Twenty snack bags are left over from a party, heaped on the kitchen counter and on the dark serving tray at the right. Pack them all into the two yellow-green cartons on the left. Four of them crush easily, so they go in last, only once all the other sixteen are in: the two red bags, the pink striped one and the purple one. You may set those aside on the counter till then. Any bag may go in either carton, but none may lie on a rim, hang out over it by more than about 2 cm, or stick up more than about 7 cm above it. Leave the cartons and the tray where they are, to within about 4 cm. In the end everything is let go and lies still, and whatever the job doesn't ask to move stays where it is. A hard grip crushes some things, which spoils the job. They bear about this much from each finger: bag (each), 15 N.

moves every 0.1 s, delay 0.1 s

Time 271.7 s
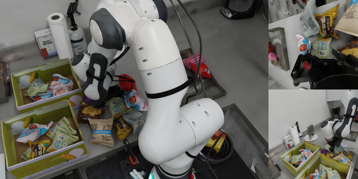C550 R478765447540592499413538467088e498607402

R502516507
R502516507
R501515508
R500512508
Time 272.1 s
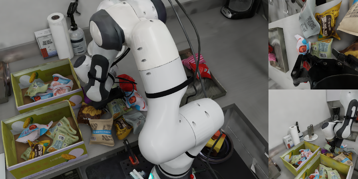C550 R480768447540592499413538467088e497608403

R499510508
R499508508
R499507508
R499506508
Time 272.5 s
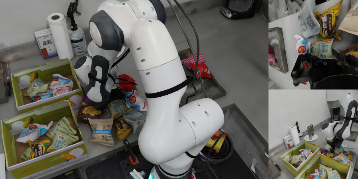C550 R480769447540592499413538467088e497610404

R499506507
R499506506
R499505504
R499503502
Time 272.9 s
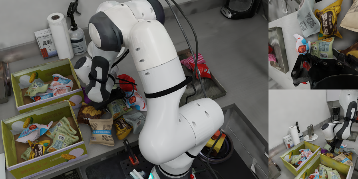C550 R480770449541591500413539469088e496610404

hold
hold
hold
hold
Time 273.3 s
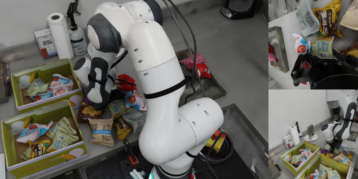C550 R480771449541591501413539469088e495611404

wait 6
R500499499499500501495
R500499499499500501495
hold
hold
hold
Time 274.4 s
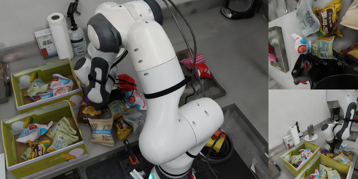C550 R480771449541591501413539469082e495611404

hold
hold
hold
hold
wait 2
